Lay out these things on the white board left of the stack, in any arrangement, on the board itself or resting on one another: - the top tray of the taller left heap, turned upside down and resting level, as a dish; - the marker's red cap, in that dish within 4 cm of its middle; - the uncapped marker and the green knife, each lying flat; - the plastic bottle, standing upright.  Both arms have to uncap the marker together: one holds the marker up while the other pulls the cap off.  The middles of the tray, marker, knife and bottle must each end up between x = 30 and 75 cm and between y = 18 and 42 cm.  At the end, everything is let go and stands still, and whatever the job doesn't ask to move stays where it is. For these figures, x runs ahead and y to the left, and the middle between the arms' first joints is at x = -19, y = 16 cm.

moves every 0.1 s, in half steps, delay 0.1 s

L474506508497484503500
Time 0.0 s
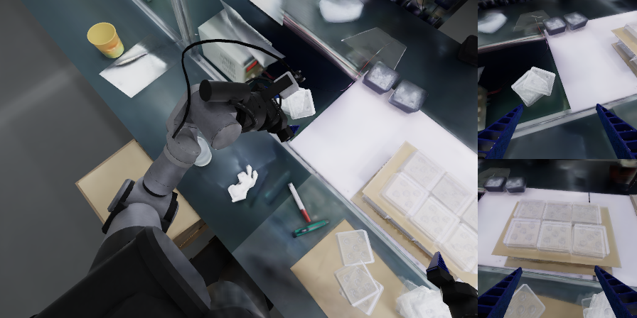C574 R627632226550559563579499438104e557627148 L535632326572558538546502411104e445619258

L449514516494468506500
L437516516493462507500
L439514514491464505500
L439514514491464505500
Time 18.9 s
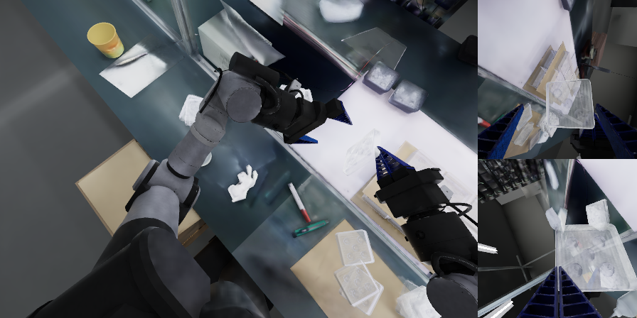C574 R579615293488529595472591469004e585614163 L559625306587550498550414511103e457617268

R497540503494486464496 L436508534528506515500
R500540503494486464496 L436506534528506515500
R500540503494486467496 L436506531528504515500
R500542503494486467496 L434506527528504515500
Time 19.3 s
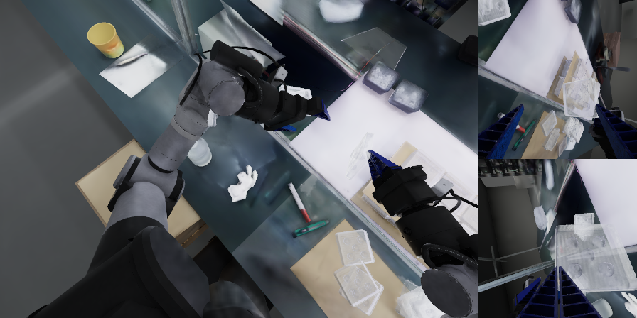C574 R579622293487536592499593463004e590610164 L546626313581558505559420491103e448613270

R501542501492486466496 L432508524528506515500
R501540501494486464496 L430508523527506513500
R501540501494486464496 L429506515527504513500
R500542503492488466496e500496514 L429506510527504513500
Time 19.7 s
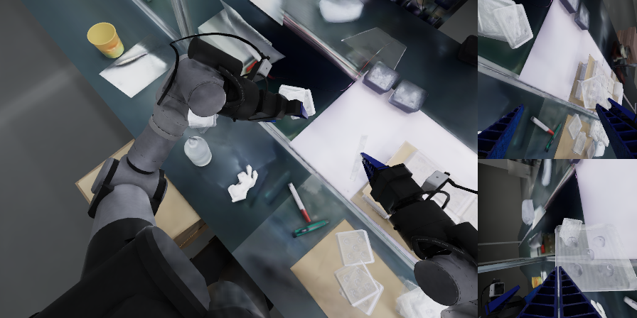C574 R579630294487543589526588461004e593607166 L532628317575564514565429473103e439610267

R500542503492488466496e497498514 L429506507527504513500
R497540503494486467496 L429506507525504512500
R499542501494486467496 L429504504524504510500
R500542500492486466496 L428504500524504510500
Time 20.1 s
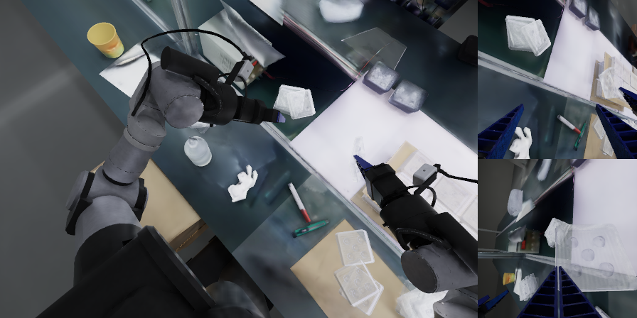C574 R579637294490550586551577461004e593606169 L518629318570568524570442458103e430608260

R500542500494486464496 L429504496524504510500
R499540501494486464496 L429504493522504512500
R497540503492486466496 L429504490521504510500
R497540503494486467496 L431502489521502510500
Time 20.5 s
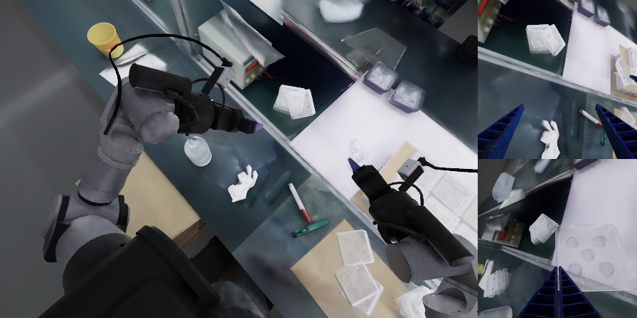C574 R579645295495555583572559465004e593604172 L503630317565568532572456446103e422606248

R499540501494486467496 L430504487520502509500
R500542500494486464496 L431504486521504510500
R499540501494486464496 L428504486521502510500
R497542500492486466496 L431502486520502509500
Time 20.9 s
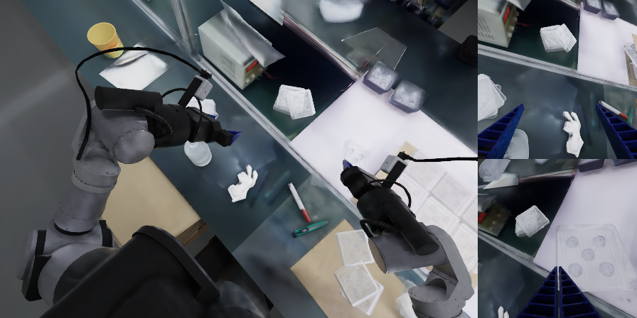C574 R579652295501559581588538471004e592604175 L489631314562568541573470438103e418605234

R500542500492486466496 L430504484520502509500
R500544500492486466496e478510515 L431504486520502509500
R500554503494488467496e474516516 L430504484520502509500
R501564504494488470496 L428502486521502510500
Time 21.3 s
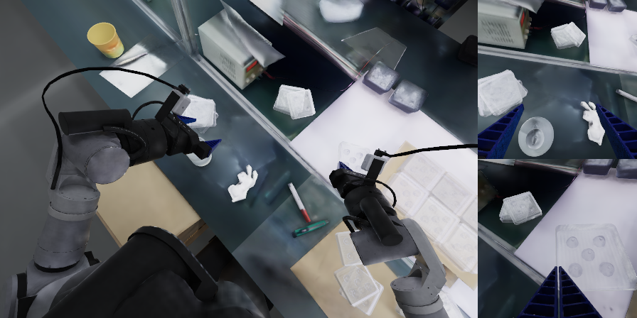C574 R579659296507561579596516479004e589605178 L477632311559566547573483433103e417603220

R504570504495492480496 L427504487518500510500
R506562506497496489496 L437504489515500507500
R504548502497498494496 L455502493511500506500
R504540502 L477502500506498503500e488470479
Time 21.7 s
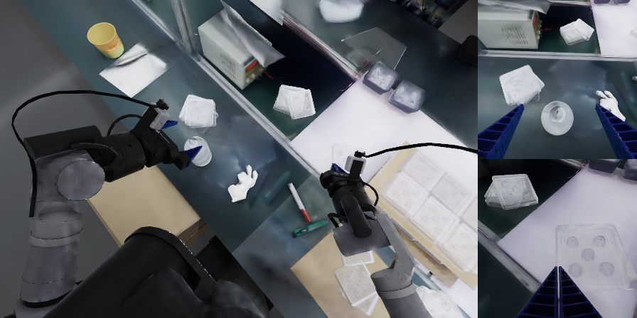C574 R579671298512561578599501485004e584607182 L464633308556562554571497430103e420601207

R504536504 L493500501e479466490
R504534502 L497504497
R506528500
R503522500
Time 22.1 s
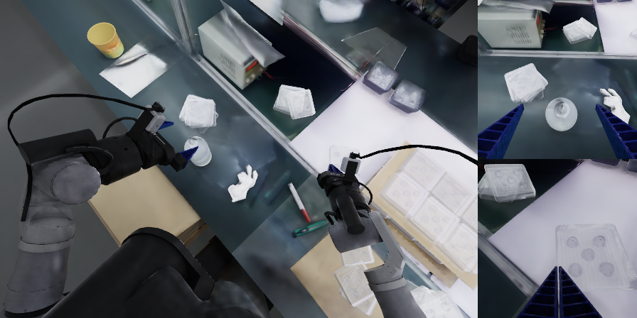C574 R579678299512561578599500485004e580608184 L461633307555562556572500430103e418596204

R503518500 Le486476500
R501512499 Le482472498
R501512499 L497502497
R499514499e503492509
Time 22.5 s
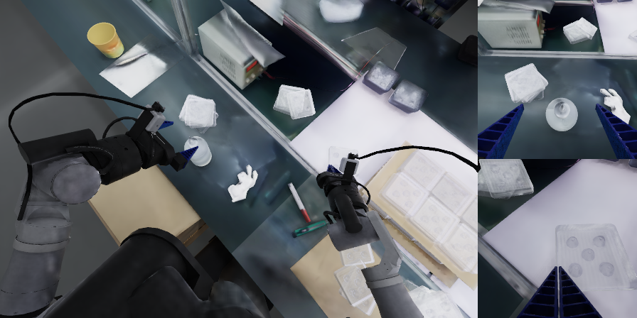C574 R580680299512561578599500485004e579609185 L461633307555562556572500430103e416593204

R500516497e503492509
R504514499 Le484474501
R504510499 Le482470501
R501506499
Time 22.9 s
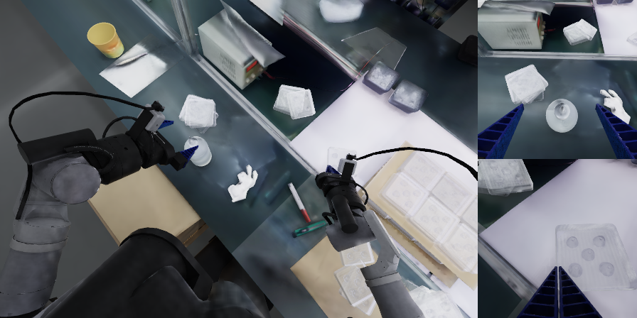C574 R580683299512561578599500485004e579608186 L461633308555562557572500430103e415592204

R500504497
R500504497
R500504497
R500504497
R500504497
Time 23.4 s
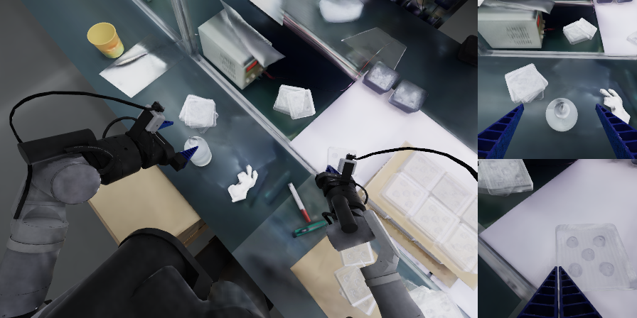C574 R580683299512561578599500485004e579608186 L461633307555562556572500430103e414590204

R500504497
R500504497
R500504497
hold
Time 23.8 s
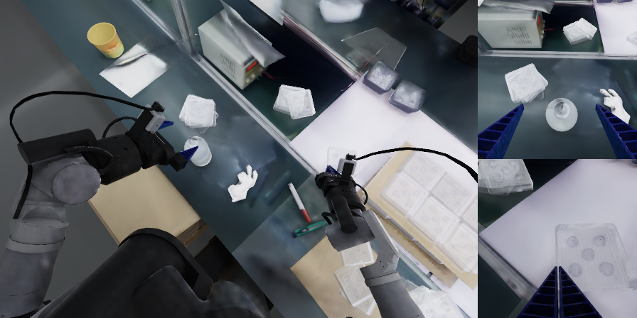C574 R580683299512561578599500485004e579608186 L461633307555562556572500430103e414590204

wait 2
R500500500500500500518 L503526503
R500500500500500500518 L506552503
R501500501500500500514 L508564503
L510562504e506514506
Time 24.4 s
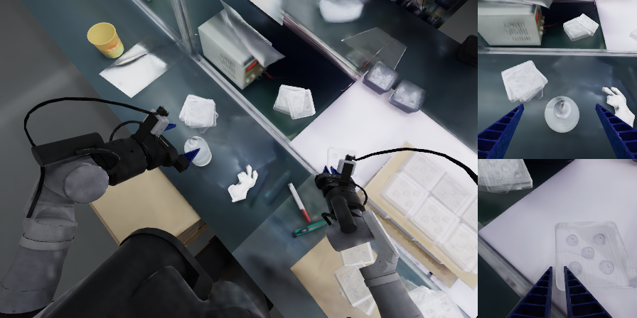C574 R580684299512562578599500485018e578608186 L462638308555562556572501430103e415592204

R500496503 L510562504e500508508
R499496501 L508566500
R497468497 L507556502
R500440489 L507546502
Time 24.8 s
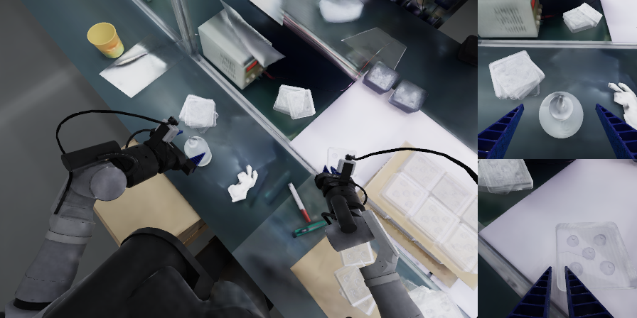C574 R580683298512562578599500485020e579608186 L463652309555562556572500430103e417596205

R495426489 L506540503e491496514
R492426486 L506538503e485490517
R493428479e544476477 L503538500
R498430477e542476477 L504536502
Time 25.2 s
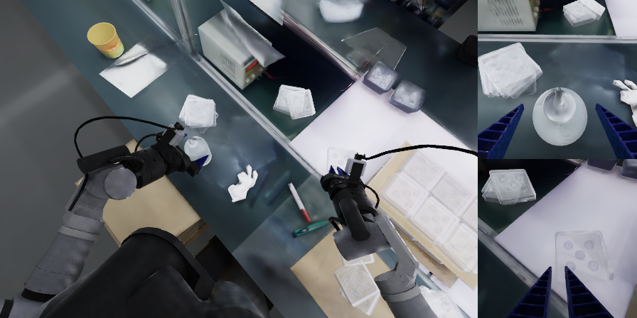C574 R580670295513562577599500484020e587605181 L464660309555562557572500430103e416596208

R496436470 L504524504500500500495
R499438462 L501516501500500500495e488490511
R501440460 L501510501e484484512
R504444458 L499508496500502500461
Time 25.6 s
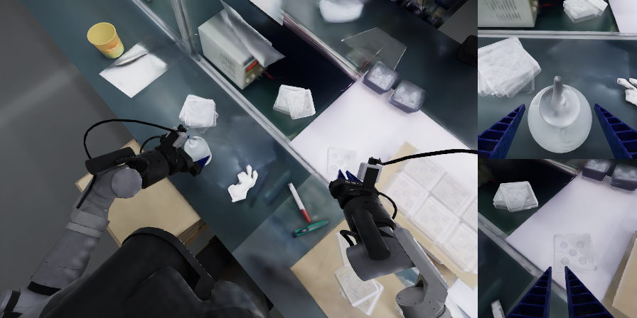C574 R580657288512562577599499485020e595600175 L465665310555562557572500430099e416597209

R508444453501502501500 L499502499500500500462
R511448454 L497500500500500500474
R515452452501504501519 L500500500500500500484
R522456448500506500519 L500500500500500500484e489486508
